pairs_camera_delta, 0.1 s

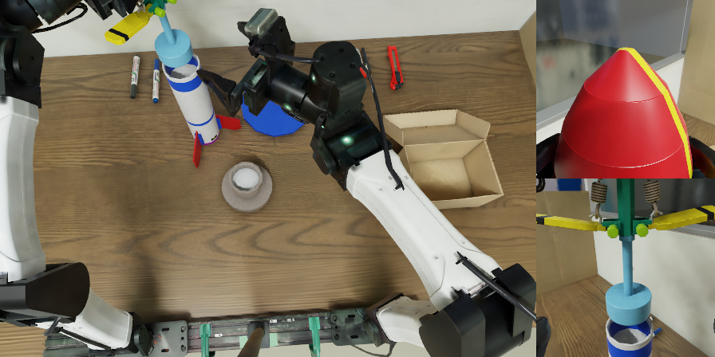R -63 -189 524, -84 -51 19, 54 -79 28, 97. L -164 -291 425, 74 -63 23, 67 70 -25, 68. Camera 835, 0 -34 -94

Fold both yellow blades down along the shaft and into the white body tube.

R: position x=+0 y=+0 z=+0 rotation rx=+0.0 ry=+0.0 rz=+0.0 grip=+1 | L: position x=+4 y=+2 z=+5 rotation rx=+0.3 ry=+0.3 rz=-0.6 grip=-41
